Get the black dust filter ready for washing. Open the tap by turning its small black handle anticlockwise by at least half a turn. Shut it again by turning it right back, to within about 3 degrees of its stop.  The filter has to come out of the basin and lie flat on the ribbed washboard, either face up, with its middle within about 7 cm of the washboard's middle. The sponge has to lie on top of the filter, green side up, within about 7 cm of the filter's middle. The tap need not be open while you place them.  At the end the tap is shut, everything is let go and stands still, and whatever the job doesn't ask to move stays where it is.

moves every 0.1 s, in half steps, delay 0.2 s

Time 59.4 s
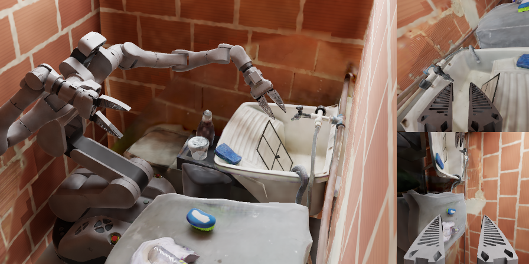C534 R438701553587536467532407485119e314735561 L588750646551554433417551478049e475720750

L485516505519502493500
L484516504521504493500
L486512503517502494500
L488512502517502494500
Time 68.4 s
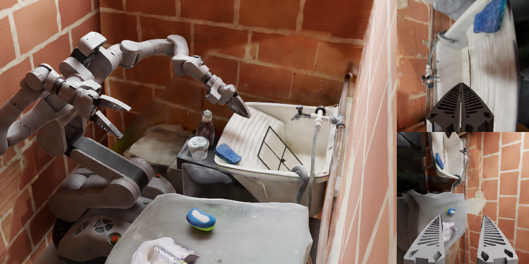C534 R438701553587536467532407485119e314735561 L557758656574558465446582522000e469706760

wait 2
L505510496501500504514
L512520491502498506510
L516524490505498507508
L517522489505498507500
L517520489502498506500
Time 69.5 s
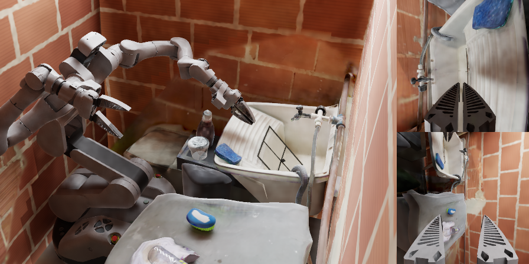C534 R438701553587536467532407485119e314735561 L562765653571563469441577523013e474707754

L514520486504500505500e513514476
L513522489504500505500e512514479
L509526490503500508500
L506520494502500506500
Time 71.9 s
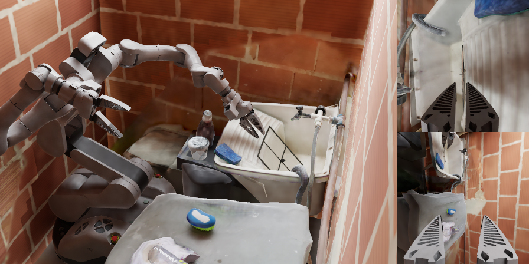C534 R438701553587536467532407485119e314735561 L570777647563573475431568525029e481710741

L498504501
hold
hold
hold
hold
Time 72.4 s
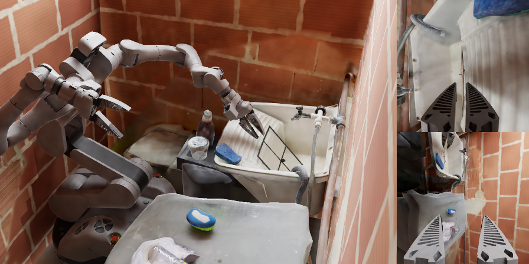C534 R438701553587536467532407485119e314735561 L570778647563574475431568525029e481710741

L502504499
L504506499
L505508496
L504508494
L504508494
L505508496
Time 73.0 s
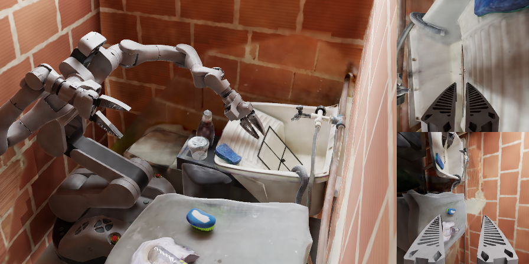C534 R438701553587536467532407485119e314735561 L571779647563574475431568525029e481710741

L505510496
L504510494
L504508494
L504508494
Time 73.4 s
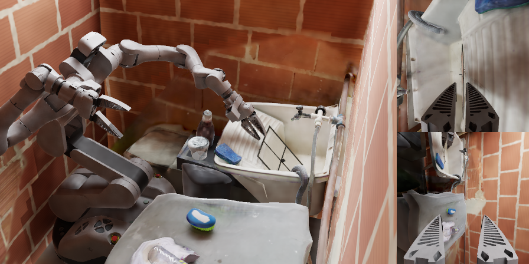C534 R438701553587536467532407485119e314735561 L572780647563574475431568525029e482711740

L504508494
L504510494
L505510496
L505510496
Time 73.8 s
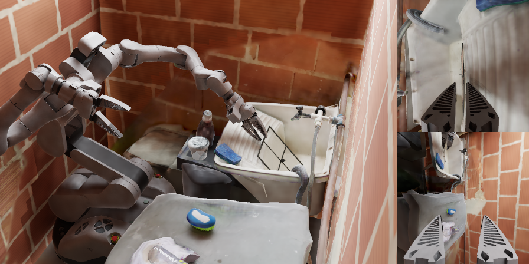C534 R438701553587536467532407485119e314735561 L574781646563574475431568525029e482712739

L504508494
L504508494
L504508494
L504508494
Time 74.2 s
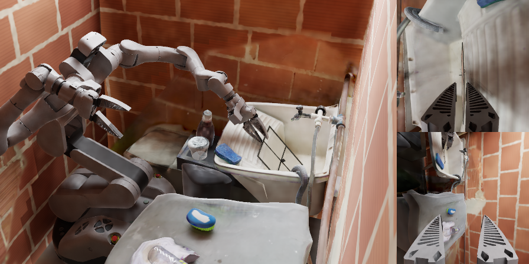C534 R438701553587536467532407485119e314735561 L575783646563574475431568525029e482712738

L504508494
L504508494
L505508496
L504508494
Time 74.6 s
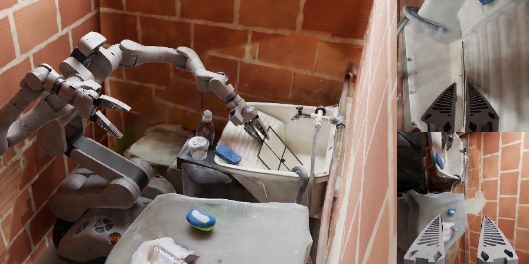C534 R438701553587536467532407485119e314735561 L576784645563574475431568525029e482713737

L504508494
L504508494
L505508496
L504508494
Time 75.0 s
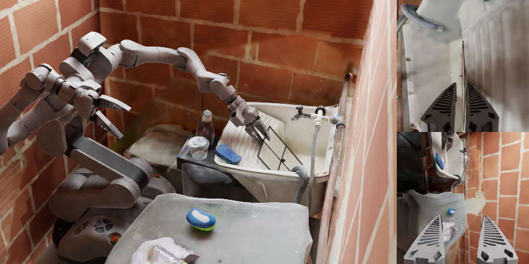C534 R438701553587536467532407485119e314735561 L577785645563574475431568525029e483713736

L506508494
L506510494
L504510494
L502508495
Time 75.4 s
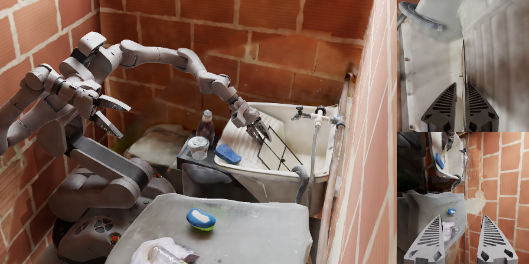C534 R438701553587536467532407485119e314735561 L579786644563574475431568525029e483714736

L501504496
hold
hold
hold
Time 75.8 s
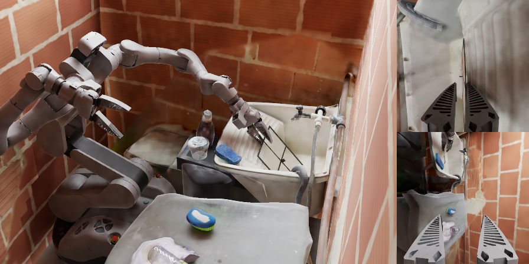C534 R438701553587536467532407485119e314735561 L579787644563574475431568525029e483714735

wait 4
L500500500501500502471
L500500500501500502471
L500498500500500500489
hold
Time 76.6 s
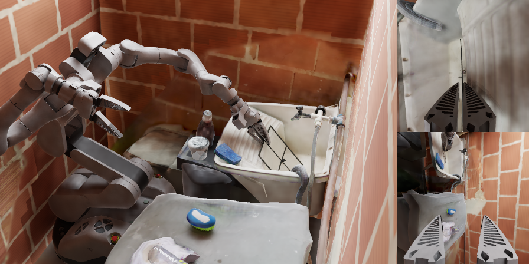C534 R438701553587536467532407485119e314735561 L579787644562574475430567525004e483714735

hold
hold
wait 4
L474466518497500492497
L449430531495502485497
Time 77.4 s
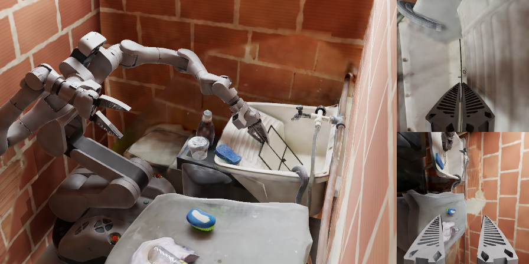C534 R438701553587536467532407485119e314735561 L579787644562574475430567525004e482714737

L438414541493504481497
L438416546493504481497
L439416548493502481497
L438416546493502481497
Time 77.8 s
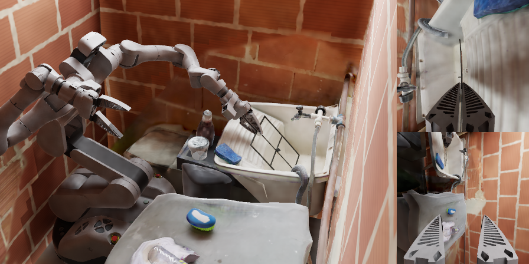C534 R438701553587536467532407485119e314735561 L567772650569565470439576524004e477711749

L437416544493504481497
L435418545493504481497
L460458531498500490497e461498540
L486494516e487510511
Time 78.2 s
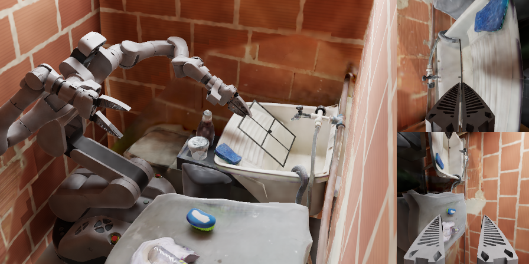C534 R438701553587536467532407485119e314735561 L555753657577553464451585520004e468708761

L496514501
hold
hold
hold
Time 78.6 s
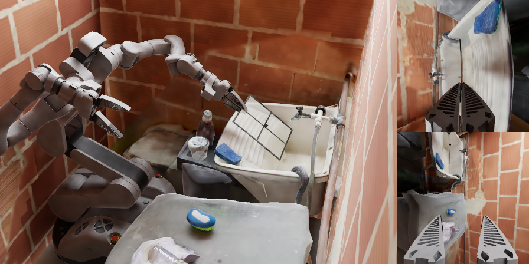C534 R438701553587536467532407485119e314735561 L553753659577553465451585521004e465708764

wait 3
L491504503499500496497
L480512509498500494497
L475518513498498494497
L474520516499498496497
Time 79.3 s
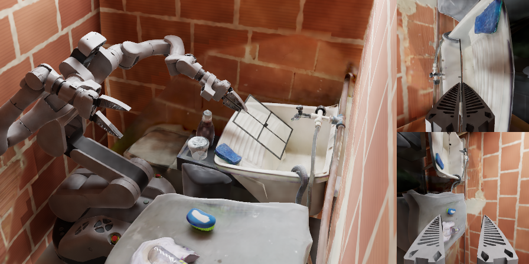C534 R438701553587536467532407485119e314735561 L551753660579551465454586520004e464709765

L473520514498498494497
L474520516498498494497e479526514
L473522514499498496497e479530514
L469538515497498499497
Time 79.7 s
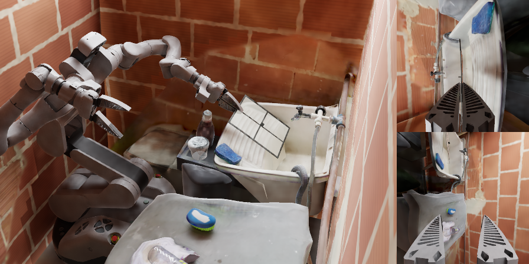C534 R438701553587536467532407485119e314735561 L548753662582545465458589517004e461711767

L469532513
L471528515499500496497
L473522514498498494497
L471526515e484532508
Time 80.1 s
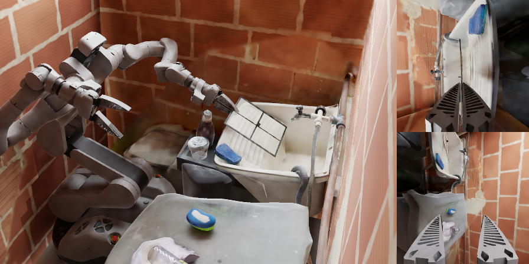C534 R438701553587536467532407485119e314735561 L543758664584542464461591515004e458716769

L472520512499498496497e480536509
L466538512499500498497
L466534512499500498497
L471526515499498496497
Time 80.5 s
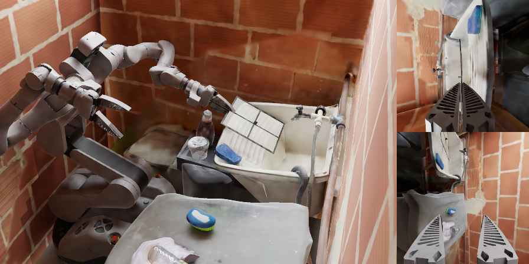C534 R438701553587536467532407485119e314735561 L538760667586538465465593513004e455720771

L482518509e485530505
L481518507
L479524506500500500497
L479516507499500496497e479528507
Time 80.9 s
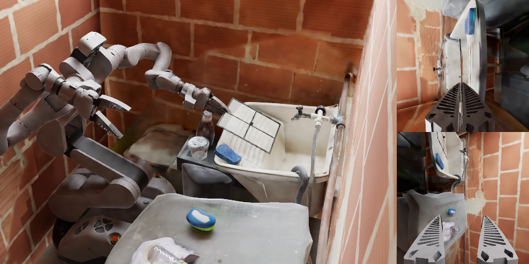C534 R438701553587536467532407485119e314735561 L535763669587535466467594512004e452724772

L482514509e476530509
L477532506499500503497
L479528506498500501497
L485514505
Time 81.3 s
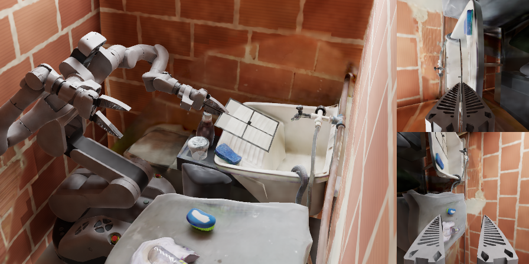C534 R438701553587536467532407485119e314735561 L532765671588533466469595511004e449728773

L485514505500500500497e482526502
L487510505499498498497e480532503
L484524504
L491514503
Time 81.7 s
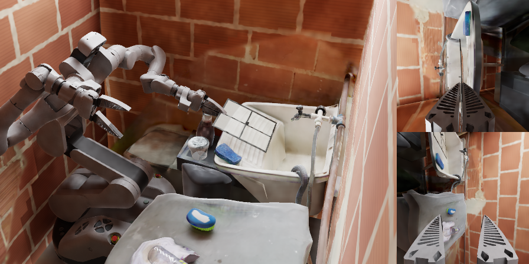C534 R438701553587536467532407485119e314735561 L529766672589530466472595510004e446731774

L493504505499500498497
L491506503e469526507
L489510504499500498497e464534507
L482528504
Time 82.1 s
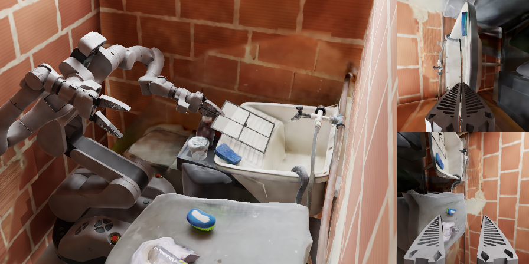C534 R438701553587536467532407485119e314735561 L529765672590528466474596509004e443734775

L486518503
L492504501e472526504
L492502503499500498497e463532505
L486520503
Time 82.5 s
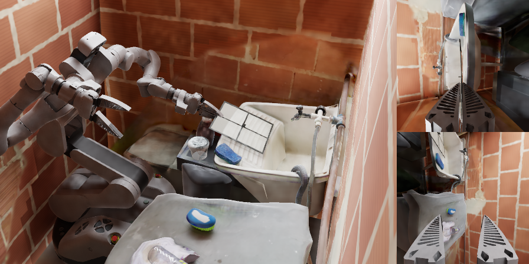C534 R438701553587536467532407485119e314735561 L527766673590527466475596509004e438738776

L488516502500500500497
L496504499e483516500
L497504499e485514501
L497504499
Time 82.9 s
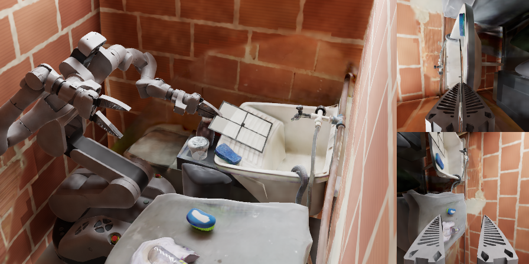C534 R438701553587536467532407485119e314735561 L525769674590527466475596509004e434742777

L497504499
hold
hold
hold
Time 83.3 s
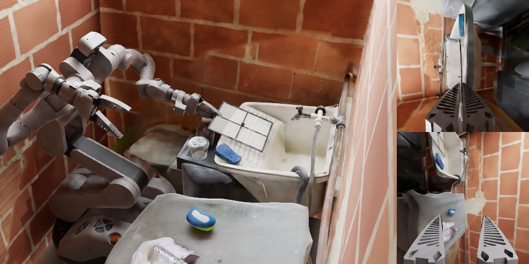C534 R438701553587536467532407485119e314735561 L525769674590527466475596509004e433743777

L499502498500500500533
L499500498500500500533
L500498500500500500524
hold
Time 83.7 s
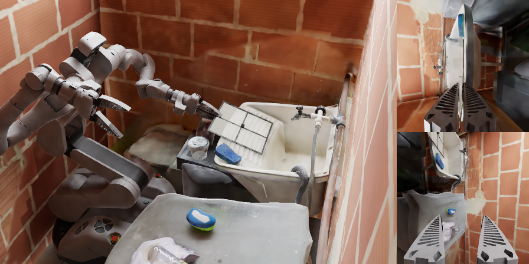C534 R438701553587536467532407485119e314735561 L525769673590527466474596509032e432743777

hold
hold
hold
L460474514497500497505
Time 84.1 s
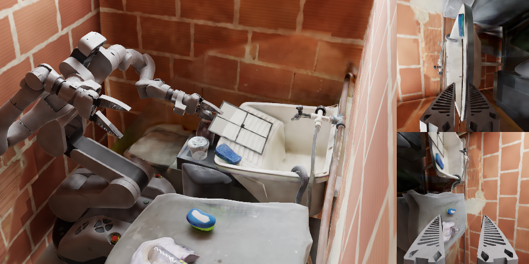C534 R438701553587536467532407485119e314735561 L525769674590527466475596509035e432742777

L421448528497500492505
L438470522e466484519
L475504507e476504509
L494512502
L499504503
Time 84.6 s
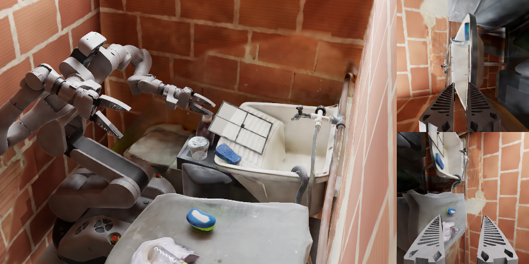C534 R438701553587536467532407485119e314735561 L515762677591523466478597508039e429739780

hold
hold
hold
hold
